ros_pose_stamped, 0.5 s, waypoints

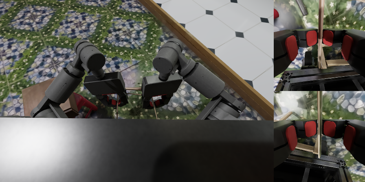R 403 -107 -124, -13 3 -99, 20 -98 -6, 2. L 417 117 -139, -12 -16 -98, 2 -99 16, 2. Base. Camera 137 -2 653, 43 0 -90, 1 -100 1
right_pose: {position: {x: 0.4030, y: -0.1070, z: -0.1243}, orientation: {x: -0.993, y: -0.102, z: 0.062, w: 0.023}}
right_gripper: {position: 0.0019}
left_pose: {position: {x: 0.4174, y: 0.1166, z: -0.1394}, orientation: {x: 0.995, y: 0.004, z: -0.059, w: 0.082}}
left_gripper: {position: 0.0022}
base: {forward: 0.0000, left: 0.0000, turn_left: 0.000}

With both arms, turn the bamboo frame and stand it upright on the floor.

right_pose: {position: {x: 0.4014, y: -0.1061, z: -0.1314}, orientation: {x: -0.993, y: -0.101, z: 0.062, w: 0.024}}
right_gripper: {position: 0.0002}
left_pose: {position: {x: 0.4180, y: 0.1172, z: -0.1469}, orientation: {x: 0.995, y: 0.001, z: -0.058, w: 0.081}}
left_gripper: {position: 0.0000}
base: {forward: 0.0001, left: 0.0002, turn_left: 0.001}
